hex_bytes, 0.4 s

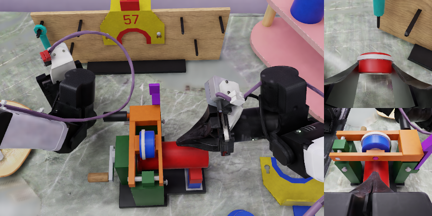R 35 540 248, -99 16 -4, -4 1 100, 0. L -257 647 459, -49 25 83, 86 2 50, 52. Camera 706, -1 86 51, 100 1 0

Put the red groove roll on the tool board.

8008008007F97FE7FCFFF8018047F98027FC8098AA
